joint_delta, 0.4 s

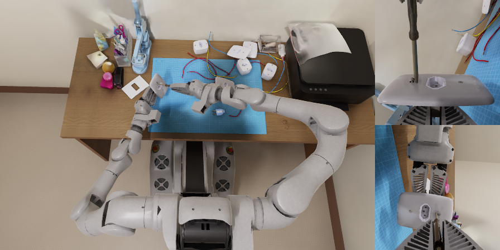R joints 8 -50 -118 -110 -18 4 1, 552 107 186, 36 81 -46, 7 47 88, 12. L joints 99 43 19 -101 26 -1 17, 610 205 97, 96 -28 -3, -16 -44 -88, 12. Camera -15 55 1252, 34 -1 -94, 1 -100 2

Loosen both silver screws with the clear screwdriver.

R499497506496547496507488 L502500500496500504500488
